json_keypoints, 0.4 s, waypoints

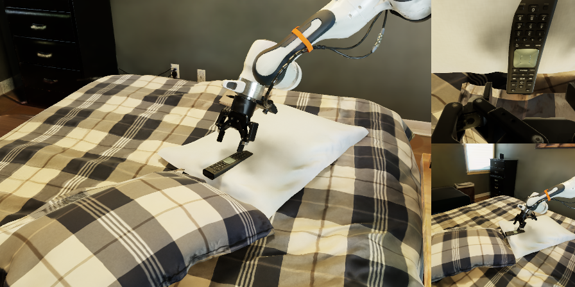R 683 -40 165, 19 42 -89, -91 41 0, 88. Camera 273 1056 831, 33 -81 -49, -92 -38 0
{"arm": {"points": [659.9, -90.3, 271.6, 731.6, -62.4, 164.9, 633.5, -18.0, 164.9]}}

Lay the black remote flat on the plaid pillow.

{"arm": {"points": [658.6, -85.4, 208.8, 727.3, -56.9, 102.1, 636.1, -14.9, 101.8]}}
